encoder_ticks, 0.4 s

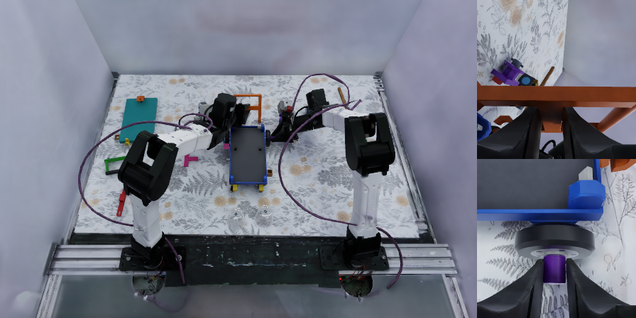R joints 10 125 83 -23 -66 -63, 420 -87 46, 0 93 -38, 100 -1 -1, 17. L joints -31 110 71 9 -12 -105, 479 18 136, 84 -26 -48, 50 0 86, 14. Camera -194 36 937, 50 1 -86, 0 -100 -1
2165,3470,2993,1783,1293,1335,17,1690,3302,2855,2153,1911,848,14

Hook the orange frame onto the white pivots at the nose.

2168,3473,3002,1764,1312,1332,0,1687,3305,2854,2155,1908,845,0
